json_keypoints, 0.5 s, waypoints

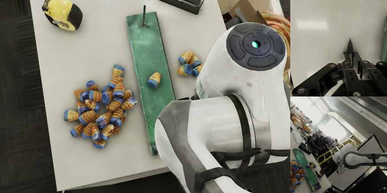R 606 6 15, 0 0 -100, -12 99 0, 13. Camera 462 148 700, 26 -2 -97, -8 -100 0
{"arm": {"points": [605.9, 5.9, 134.8, 608.0, -10.7, 14.9, 604.1, 21.9, 14.8]}}

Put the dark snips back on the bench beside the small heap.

{"arm": {"points": [609.0, 7.1, 133.9, 609.9, -4.0, 13.8, 607.3, 18.2, 13.9]}}
